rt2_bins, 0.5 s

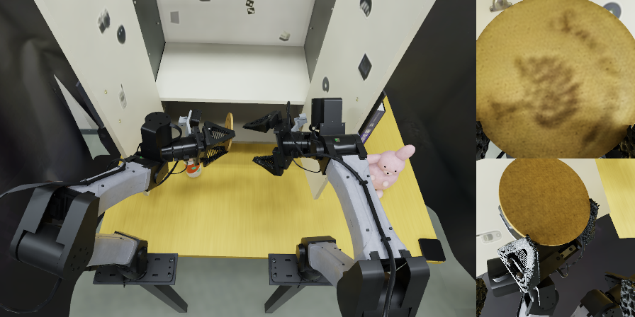R 237 -71 459, 33 85 -42, -43 -27 -86, 93. L 275 -6 408, 31 -94 -17, -12 -21 97, 89. Camera -179 -22 1033, 54 -2 -84, 0 -100 2

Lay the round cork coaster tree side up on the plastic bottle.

0 135 119 129 80 114 125 0 147 131 91 189 133 138 26
